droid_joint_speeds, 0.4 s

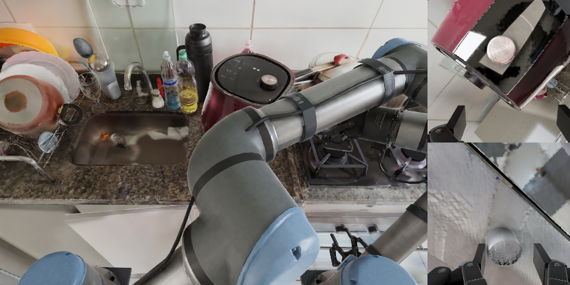R joints -141 -177 -140 -40 207 -41, 245 -441 -172, 98 21 2, -14 73 -67, 50. L joints -154 -142 -32 -158 147 -17, 355 -235 312, 54 80 -26, -73 29 -62, 88. Camera -110 -5 751, 64 1 -77, 1 -100 -1

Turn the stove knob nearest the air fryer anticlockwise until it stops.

[-0.65, 0.19, 0.13, -0.10, -0.64, 0.19, 0.00, 0.00, 0.00, 0.00, 0.00, 0.00, 0.00, 0.00]
